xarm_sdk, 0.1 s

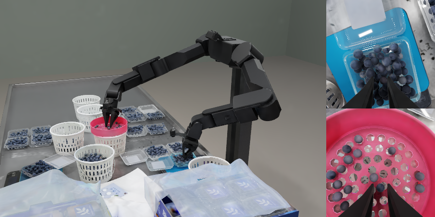R 672 -15 143, 30 39 -87, 84 -54 4, 21. L 385 321 84, 29 -12 -95, -39 -92 0, 21. Camera 997 1681 858, -33 -88 -34, -94 35 0
right.set_servo_cartesian([672.0, -15.3, 142.6, 177.0, -29.5, 58.6])
right.set_gripper_position(178)
left.set_servo_cartesian([385.1, 321.4, 83.7, 180.0, -18.2, -22.9])
left.set_gripper_position(180)

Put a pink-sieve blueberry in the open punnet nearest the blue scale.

right.set_servo_cartesian([672.7, -12.1, 145.5, 180.1, -31.4, 54.6])
right.set_gripper_position(189)
left.set_servo_cartesian([385.0, 321.1, 83.8, 180.0, -18.1, -22.9])
left.set_gripper_position(186)
